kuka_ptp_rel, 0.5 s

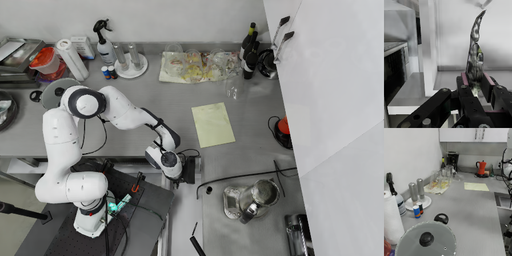R joints 25 47 -59 -147 89 144 141, 248 -305 21, 2 -5 -100, -94 -34 0, 22. Camera -43 -504 1328, 42 16 -89, 35 -93 0

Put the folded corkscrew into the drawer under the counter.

PTP_REL {A1 -0.32, A2 -0.56, A3 0.41, A4 0.05, A5 -0.61, A6 0.66, A7 0.26}
GRIP(21.0)
